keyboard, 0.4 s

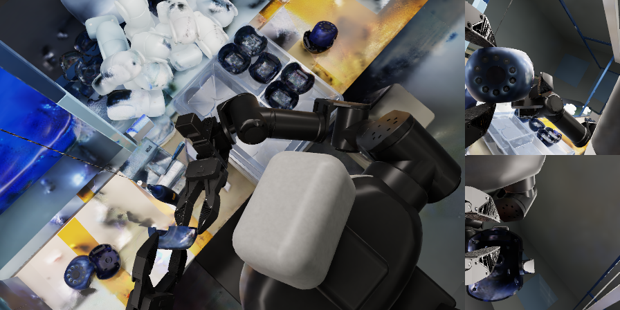R -83 711 -22, -18 -45 -87, -89 46 -6, 35. L -131 732 -33, 23 1 97, 45 88 -11, 76. Camera 1112, 0 98 18, 100 0 0

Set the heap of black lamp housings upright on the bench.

R> x35 L> x12
